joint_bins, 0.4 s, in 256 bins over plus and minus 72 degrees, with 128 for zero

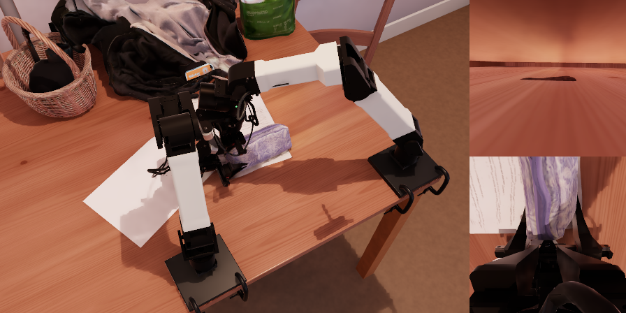R joints 60 132 115 -64 -3 -23, 227 119 85, 1 18 -98, -99 15 2, 22. L joints -14 114 33 13 73 64, 214 80 27, -14 -95 -27, 99 -14 -1, 55. Camera -439 461 1146, 49 -27 -83, -49 -87 0

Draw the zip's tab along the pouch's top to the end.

128 128 128 128 128 128 54 128 128 128 128 128 128 41
